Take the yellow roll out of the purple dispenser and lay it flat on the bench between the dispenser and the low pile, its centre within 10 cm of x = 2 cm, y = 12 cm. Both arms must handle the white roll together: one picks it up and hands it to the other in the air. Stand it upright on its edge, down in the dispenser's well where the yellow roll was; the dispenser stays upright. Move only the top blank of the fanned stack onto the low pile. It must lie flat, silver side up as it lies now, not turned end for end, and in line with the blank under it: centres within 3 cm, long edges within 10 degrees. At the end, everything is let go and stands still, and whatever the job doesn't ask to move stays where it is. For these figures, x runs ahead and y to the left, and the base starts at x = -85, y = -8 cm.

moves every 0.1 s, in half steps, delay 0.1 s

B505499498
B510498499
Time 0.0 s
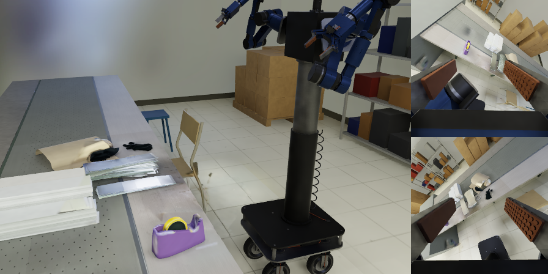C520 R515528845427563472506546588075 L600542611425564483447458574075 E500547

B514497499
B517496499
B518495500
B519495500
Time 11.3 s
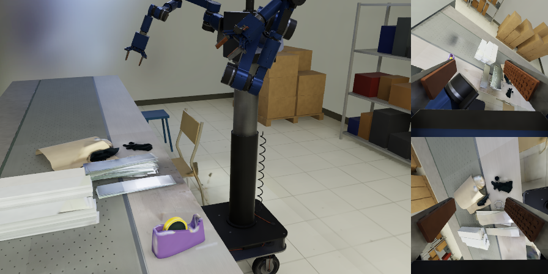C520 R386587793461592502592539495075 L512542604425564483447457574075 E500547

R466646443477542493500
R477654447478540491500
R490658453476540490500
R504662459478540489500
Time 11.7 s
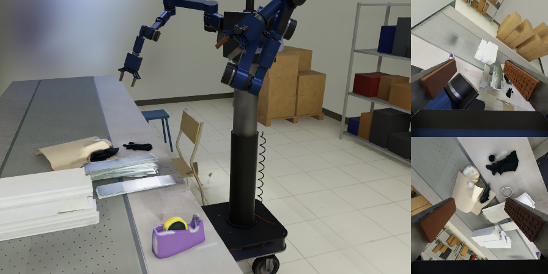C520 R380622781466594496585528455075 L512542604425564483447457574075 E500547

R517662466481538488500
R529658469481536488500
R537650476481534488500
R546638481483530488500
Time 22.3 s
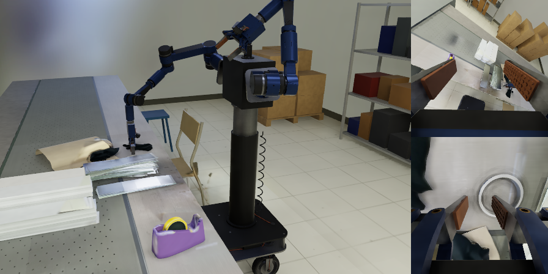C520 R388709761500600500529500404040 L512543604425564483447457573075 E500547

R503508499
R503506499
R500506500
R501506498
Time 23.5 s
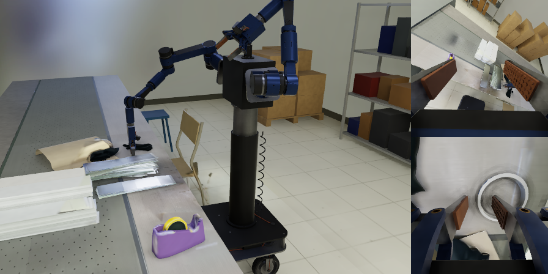C520 R388712760500600500529500404040 L512543604425564483447457573075 E500547

R501504498
R500504500
hold
hold
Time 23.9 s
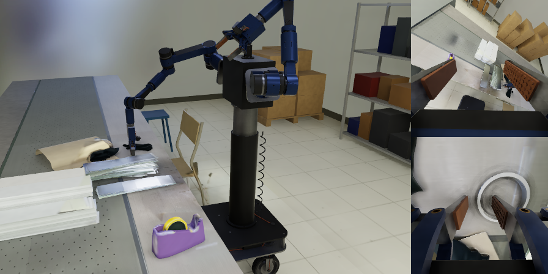C520 R388713760500600500529500404040 L512543604425564483447457573075 E500547

hold
hold
R500502500500500500460
R500504500500500500460
R500504500500498500470
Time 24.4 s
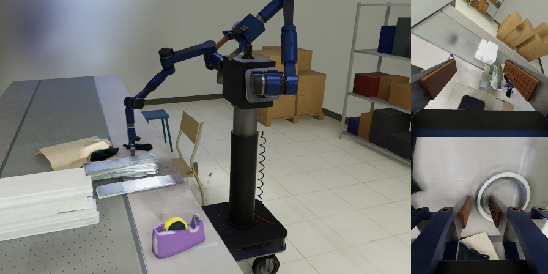C520 R388713760500600500529500404010 L512543604425564483447457573075 E500547

R500502500500500500490
R500500500500500500495
R500500500500500500495
R500502500500500500495
hold
R500488500
R499476502
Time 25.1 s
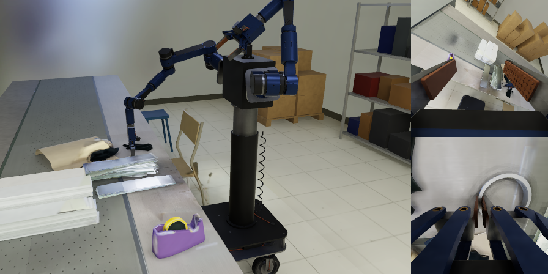C520 R389713760500600500530500405005 L512543604425564483447457573075 E500547

R499472504
R497472503
R497472501
R499478502
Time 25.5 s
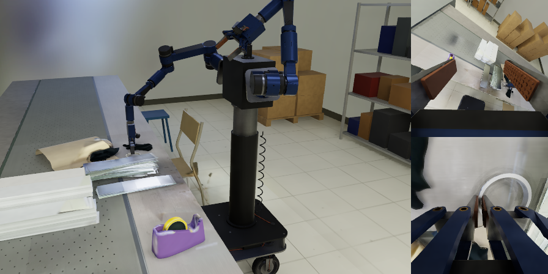C520 R388707760500600500530500405005 L512543604425564483447457573075 E500547

R499478502
R497474501
R497472501
R497472503
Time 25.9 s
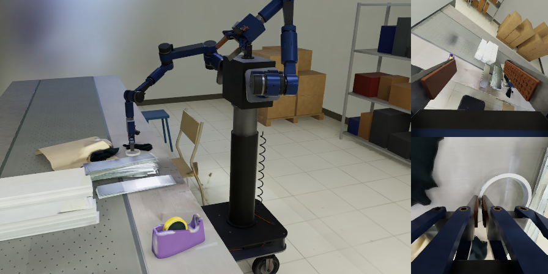C520 R388702761500600500530500405005 L512543604425564483447457573075 E500547

R499472504
R499478502
R498490499
hold
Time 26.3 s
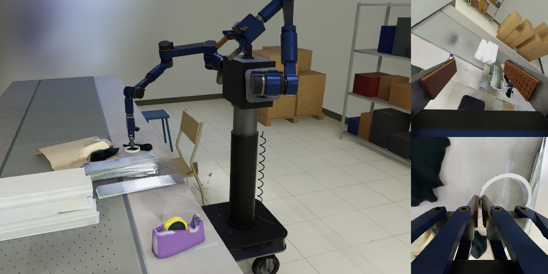C520 R388698761500600500530500405005 L512543604425564483447457573075 E500547

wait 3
B500495500
B500490500
B500485500
B500482500
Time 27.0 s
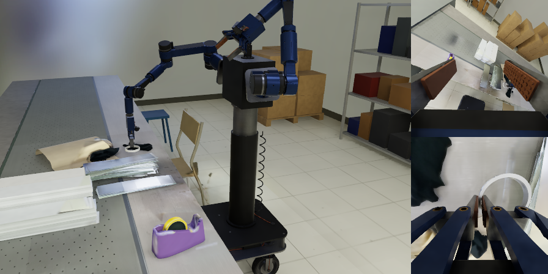C520 R387698762500600500530500405005 L511543605425564483447457573075 E500547

B500481500
B500481500
B500481500
B500481500
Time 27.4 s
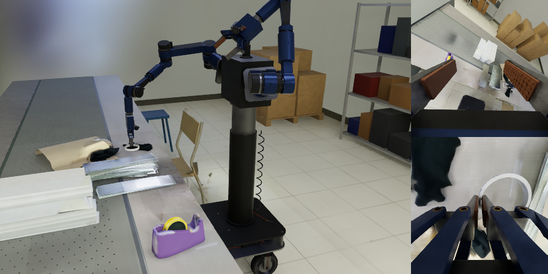C520 R386698767500600500530500405005 L510543610425564483447457573075 E500547

B500481500
B500481500
B500481500
B500481500
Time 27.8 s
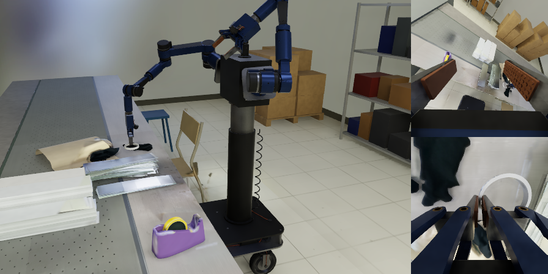C520 R384698772500600500530500405005 L508543615425564483447457573075 E500547

B500480500
B500480500
B500480500
B500481500
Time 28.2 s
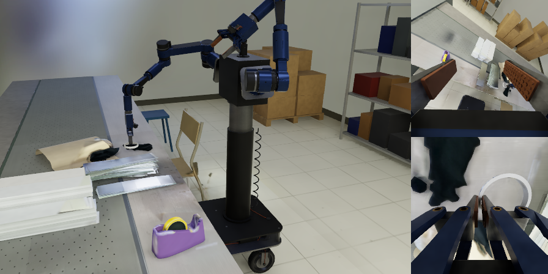C520 R383698777500600500530500405005 L507543620425564483447457573075 E500547

B500481500
B500481500
B500481500
B500481500
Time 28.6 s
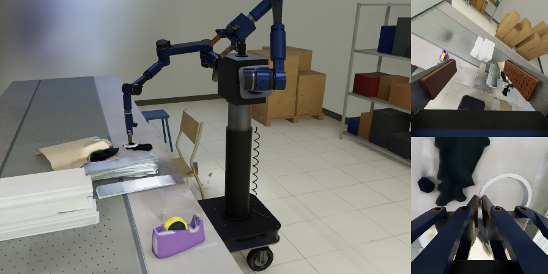C520 R381698782500600500530500405005 L505543625425564483447457573075 E500547

B500481500
B500481500
B500480500
B500480500
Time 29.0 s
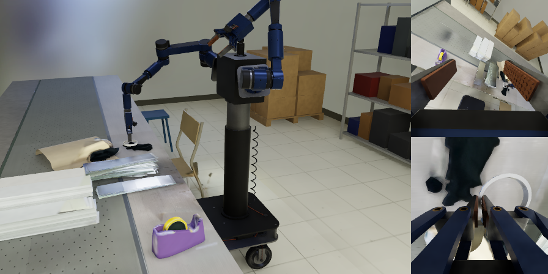C520 R380698787500600500530500405005 L504543629425564483447457573075 E500547

B500480500
B500481500
B500481500
B499481500
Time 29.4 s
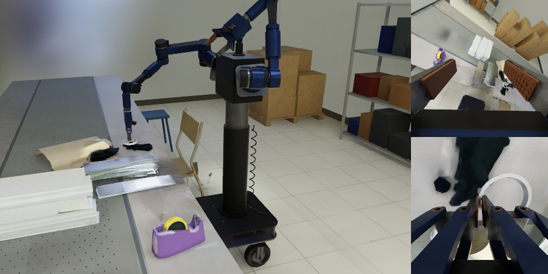C520 R378698791500600500530500405005 L502543634425564483447457573075 E500547

B499481500
B500480500
B500480500
B499480500
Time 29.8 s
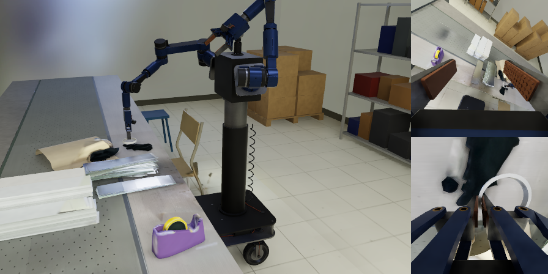C520 R377698796500600500530500405005 L501543639425564483447457573075 E500547

B499481500
B499481500
B499481500
B499481500
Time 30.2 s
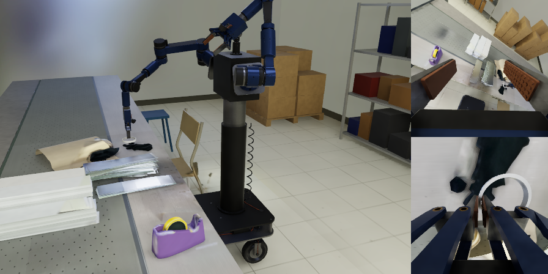C520 R375698801500600500530500405005 L499543644425564483447457573075 E500547

B499481500
B499481500
B499481500
B499481500
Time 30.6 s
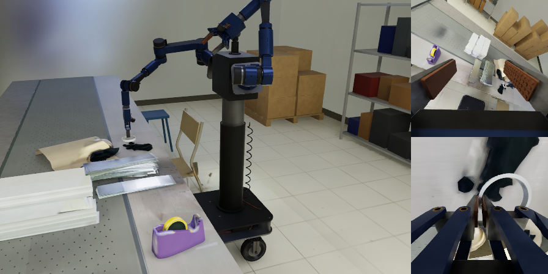C520 R374698806500600500530500405005 L498543649425564483447457573075 E500547

B499480500
B499480500
B499480500
B499481500
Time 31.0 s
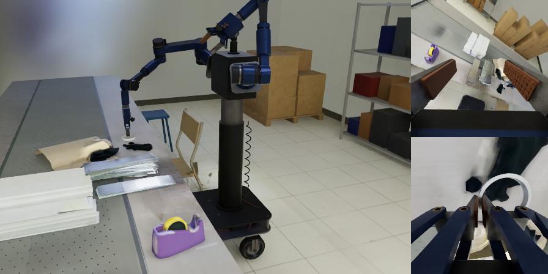C520 R372698811500600500530500405005 L496543654425564483447457573075 E500547

B499481500
B499481500
B499481500
B499481500
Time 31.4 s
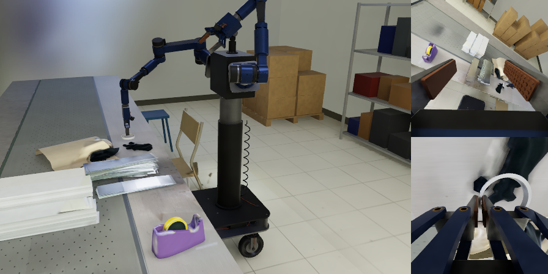C520 R370698816500600500530500405005 L495543658425564483447457573075 E500547

B499481500
B499481500
B499480500
B499480500
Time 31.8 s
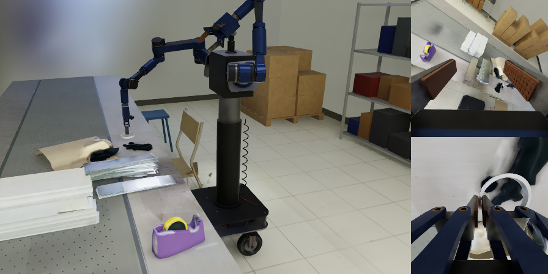C520 R369698821500600500530500405005 L493543664425564483447457573075 E500547

B499480500
B499480500
B499481500
B499481500
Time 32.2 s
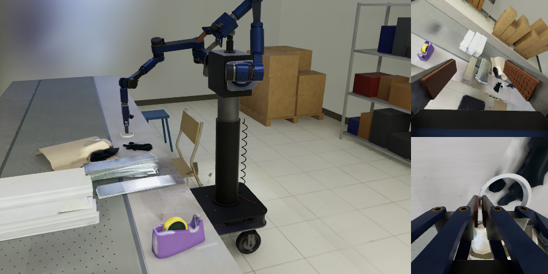C520 R367698826500600500530500405005 L491543669425564483447457573075 E500547

B499481500
B499486500
B499491500
B499495500
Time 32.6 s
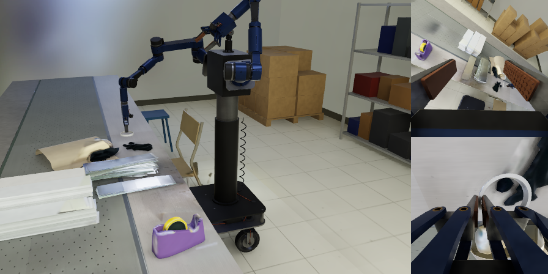C520 R366698830500600500530500405005 L490543672425564483447457573075 E500547

hold
hold
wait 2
L497500503
L486500506502498501500
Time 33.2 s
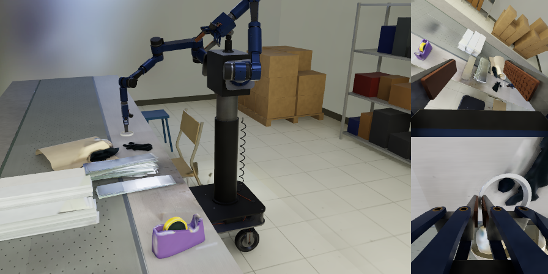C520 R366698830500600500530500405005 L489542673425564483447457573075 E500547

L471502512506496500500
L457506518511496499500
L443510522513494498500
L433516527515492498500
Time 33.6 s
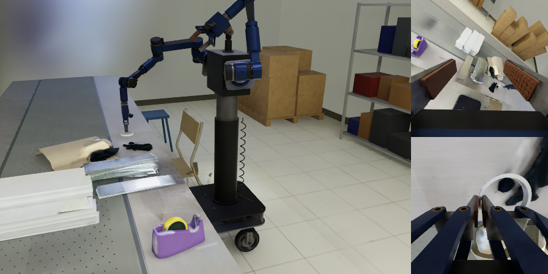C520 R366698830500600500530500405005 L481543676425565485445452568075 E500547

L420524534518492497500
L410534539520492496500
L405546542525490495500
L400560546529490494500
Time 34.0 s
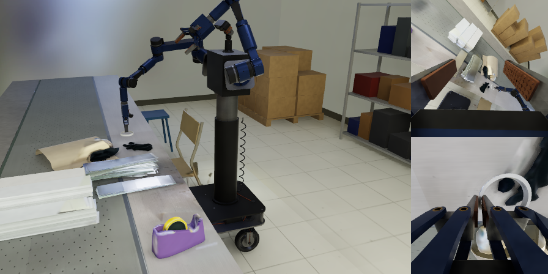C520 R366698830500600500530500405005 L462548685427567491440442555075 E500547

L397574549532488491500
L400590552533486487500
L403604555537486489500
L409616555540484487500
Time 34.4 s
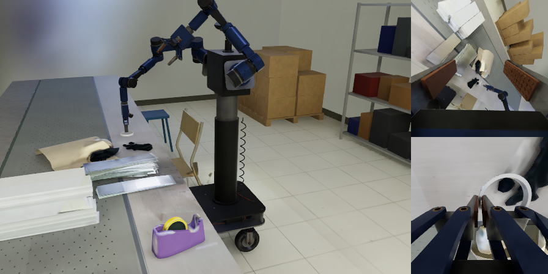C520 R366698830500600500530500405005 L440565697431572503433433532075 E500547

L418630554543482484500
L428638557545480483500
L441646555546476481500
L452650552546474479500
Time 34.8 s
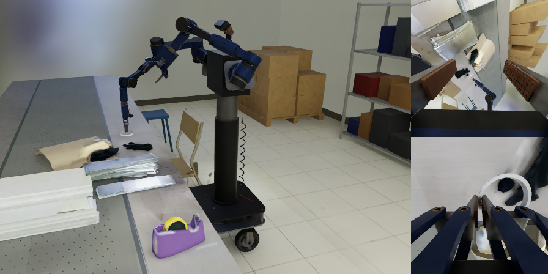C520 R366698830500600500530500405005 L423592709437575518423436497075 E500547

L466650548548474480500
L478648543546472479500
L490644539545468476500
L497636535545468476500
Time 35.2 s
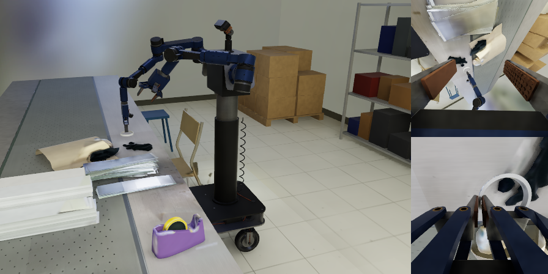C520 R366698830500600500530500405005 L417621719442575532420455460075 E500547

L506628529542468480500
L514620521540468479500
L520608517536470480500
L521596513531472482500
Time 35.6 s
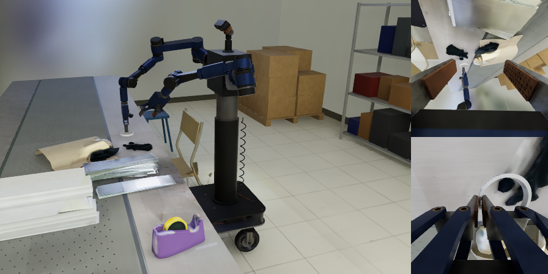C520 R366698830500600500530500405005 L418647725443571542431486429075 E500547

L522582511528476486500
L521568507523478486500
L518554502519480487500
L514538502513486492500
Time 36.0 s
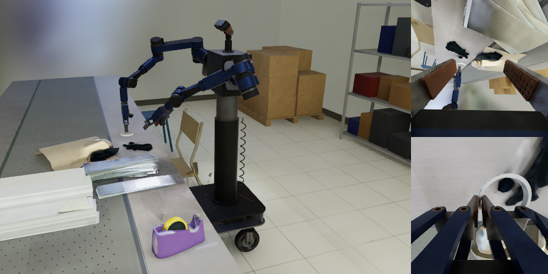C520 R366698830500600500530500405005 L421659726443569544441503419075 E500547

L510522501508492496500
L504510501
hold
hold
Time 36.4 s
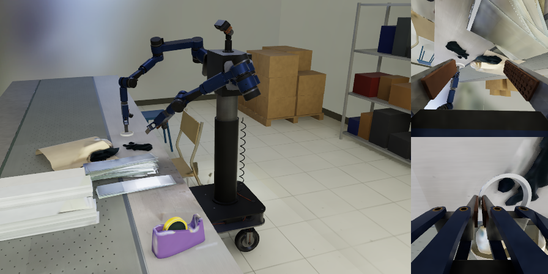C520 R366698830500600500530500405005 L423662726443569544444506417075 E500547

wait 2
L499500504
L494500513504498501500
L486502525512494502500
L480504538518490502500
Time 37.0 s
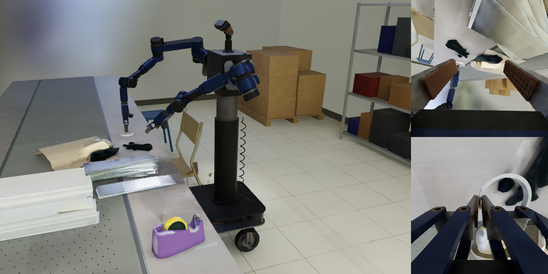C520 R366698830500600500530500405005 L420662730440565546447511416075 E500547

L475506547523488501500
L472506556527484502500
L471506560533480502500
L469508564535478503500
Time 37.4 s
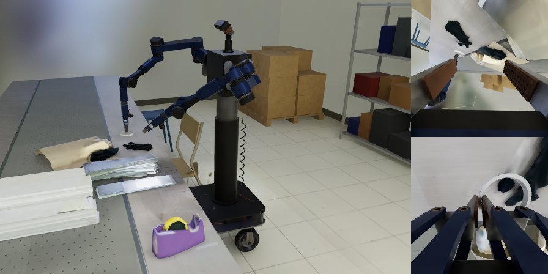C520 R366698830500600500530500405005 L414662740433555550456526414075 E500547

L470510562540474500500
L473512559544472499500
L474512555545470497500
L479516546545466497500
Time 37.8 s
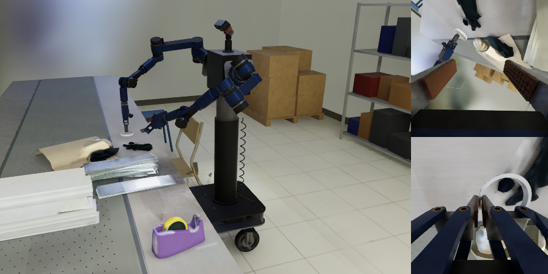C520 R366698830500600500530500405005 L407663751422539549475553419075 E500547

L486520538547462496500
L495526530548462494500
L502528520546460494500
L510532509544458493500
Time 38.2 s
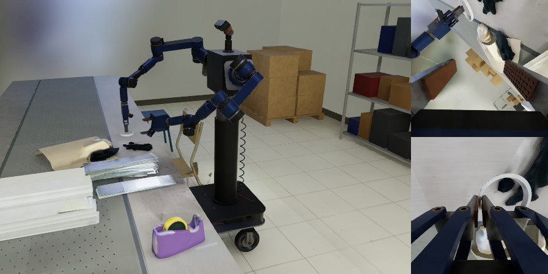C520 R366698830500600500530500405005 L404667756409525532502582442075 E500547

L520538502544458493500
L530540497542458494500
L540542492538458493500
L548542488534458492500
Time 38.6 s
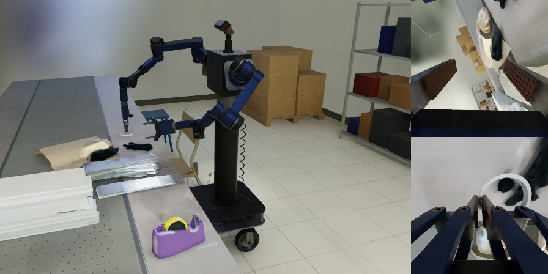C520 R366698830500600500530500405005 L409674753403522511518593469075 E500547

L554540488530460493500
L558536489525462493500
L558532489523466495500
L557528491520470496500
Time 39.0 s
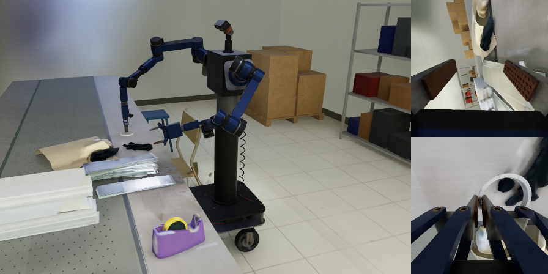C520 R366698830500600500530500405005 L420681749404527488527596495075 E500547

L553524491514474496500
L544518495510480495500
L532512498509486497500
L519508500504492499500
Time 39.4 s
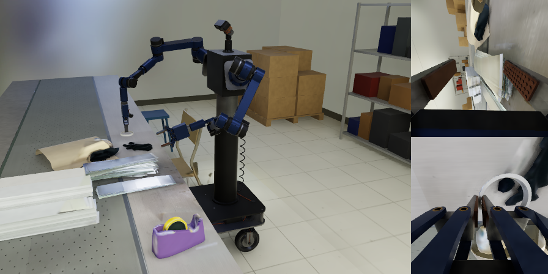C520 R366698830500600500530500405005 L429685747408531475530595508075 E500547

L506504500
hold
hold
hold
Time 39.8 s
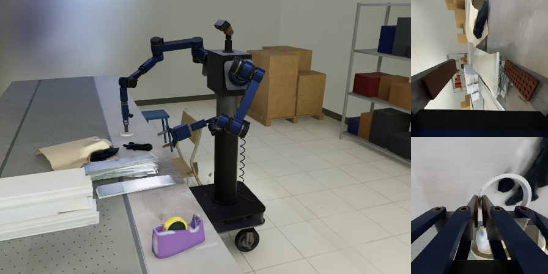C520 R366698830500600500530500405005 L430685747409531474530595509075 E500547

hold
L496510501499498504460
L492522500497498510460
L493526502494498511460
L494526500495498509468
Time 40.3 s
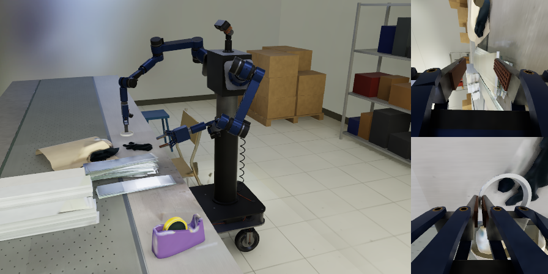C520 R366698830500600500530500405005 L429689746407525471524597507031 E500547

L494524500495498509486
L494520500495498509495
L493518502498500506500
L494516500498500506500
